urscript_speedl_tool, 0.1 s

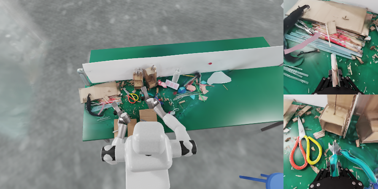R 2 1337 731, -28 71 65, 92 0 40, 19. L -278 1339 582, -46 65 61, 79 -1 61, 15. Camera 1399, -1 87 49, 100 1 0

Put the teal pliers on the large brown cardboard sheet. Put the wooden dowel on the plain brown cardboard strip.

speedl(in_tool([-0.080, -0.084, -0.077, 0.44, -0.01, -0.38]), a=5) # right
rq_move(255) # right
speedl(in_tool([-0.028, -0.011, -0.029, -0.59, -0.01, 0.49]), a=5) # left
rq_move(255) # left
